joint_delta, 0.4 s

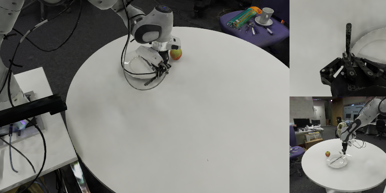R joints -6 39 1 -102 -1 141 -22, 653 -62 60, 0 0 -100, -28 96 0, 11. Camera 171 -817 852, 32 60 -73, 88 -47 0

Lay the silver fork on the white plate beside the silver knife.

R498475541462458513354489
